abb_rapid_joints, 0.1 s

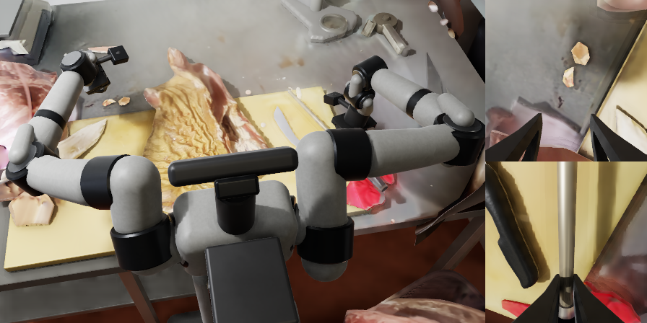R joints -48 79 -49 -109 71 75 -18, 341 -341 72, -7 16 -99, 35 -92 -17, 12. L joints -50 45 -37 -85 -11 37 -60, 613 296 131, 41 -7 -91, -86 -36 -36, 43. Camera -364 48 1040, 58 -9 -81, -16 -99 0
T_ROB_R: MoveAbsJ [-48.3,79.2,-49.1,-108.6,70.5,74.6,-18.5], vmax, fine, tool0;
T_ROB_R: g_MoveTo 12.0;
T_ROB_L: MoveAbsJ [-50.4,45.4,-36.7,-85.1,-10.6,36.5,-60.5], vmax, fine, tool0;
T_ROB_L: g_MoveTo 43.4;

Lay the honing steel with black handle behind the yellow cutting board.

T_ROB_R: MoveAbsJ [-51.4,76.9,-46.4,-109.3,54.5,79.1,-33.6], vmax, fine, tool0;
T_ROB_R: g_MoveTo 0.0;
T_ROB_L: g_MoveTo 44.2;
